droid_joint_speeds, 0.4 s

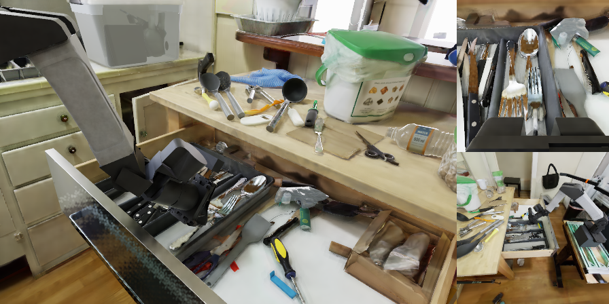R joints -27 150 81 26 -24 -20, 500 -195 -153, 77 6 -63, 7 -100 -1, 6. Camera 167 -602 310, 62 63 -47, 73 -68 6

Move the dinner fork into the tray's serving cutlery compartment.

[-0.01, 0.00, 0.02, -0.04, -0.01, 0.00, 0.72]
